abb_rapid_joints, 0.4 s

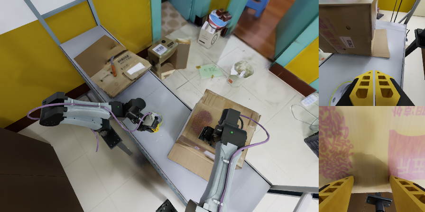R joints 25 108 109 -82 2 9, 350 -143 216, 17 5 -98, 28 -96 0, 70. L joints -29 60 23 0 32 21, 213 86 129, 34 -79 -51, -91 -41 1, 0. Camera 63 -106 914, 29 33 -90, 75 -66 0
T_ROB_R: MoveAbsJ [24.7,107.6,109.3,-81.7,1.5,8.6], vmax, fine, tool0;
T_ROB_R: g_MoveTo 69.9;
T_ROB_L: MoveAbsJ [-28.8,60.2,22.6,0.2,31.7,21.0], vmax, fine, tool0;
T_ROB_L: g_MoveTo 0.0;

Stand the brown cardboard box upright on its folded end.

T_ROB_R: MoveAbsJ [25.2,103.2,99.0,-85.3,1.1,9.1], vmax, fine, tool0;
T_ROB_R: g_MoveTo 70.5;
